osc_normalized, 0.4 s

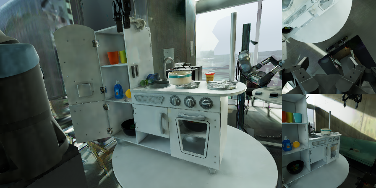R 355 7 739, 4 3 -100, -55 -83 -5, 85. Camera -86 -367 639, 78 58 -23, 57 -81 -10

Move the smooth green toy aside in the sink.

[0.550, 0.144, -0.214, 0.066, -0.329, 0.669, -0.70]
